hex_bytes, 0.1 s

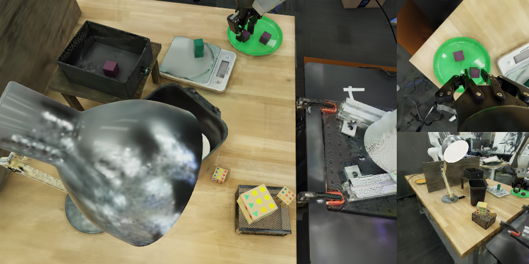R 156 661 672, 7 99 -8, -77 0 -64, 44. Camera 691, 1 90 45, 100 -2 0

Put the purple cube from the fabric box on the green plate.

80A86D7328148038946A1
